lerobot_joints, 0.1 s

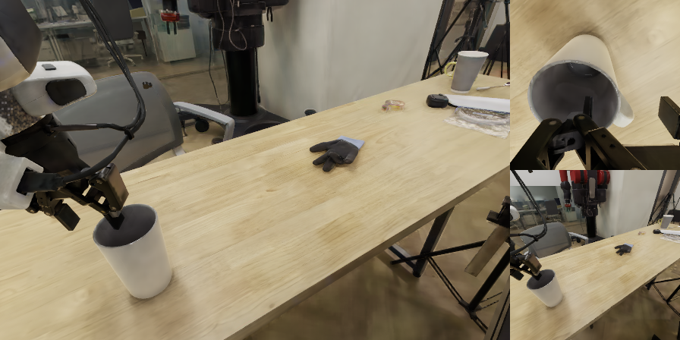R joints 56 53 -33 -110 34 152 50, 570 198 126, 7 -14 -99, 72 69 -5, 62. Camera 203 207 391, 63 -53 -56, -67 -74 -6
{"j1.pos": 56.2, "j2.pos": 52.6, "j3.pos": -32.6, "j4.pos": -110.2, "j5.pos": 34.1, "j6.pos": 152.0, "j7.pos": 49.5, "grip.pos": 73}

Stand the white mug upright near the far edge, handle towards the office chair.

{"j1.pos": 53.9, "j2.pos": 44.2, "j3.pos": -31.6, "j4.pos": -114.8, "j5.pos": 38.3, "j6.pos": 149.2, "j7.pos": 47.0, "grip.pos": 100}
